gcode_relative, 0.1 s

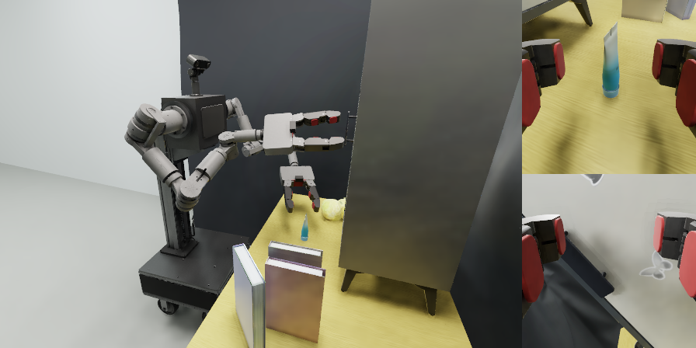R 787 -176 532, 98 14 10, 17 -75 -64, 106. L 666 -86 132, 32 -87 -38, -94 -33 -4, 106. Base. Head 0 34. Camera 799 -1191 707, -28 90 -34, 95 30 0

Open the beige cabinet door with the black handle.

T1 G91 G1 X-2.3 Y11.5 Z-3.5 A-4.7 B-3.4 C-2.8 S106.0
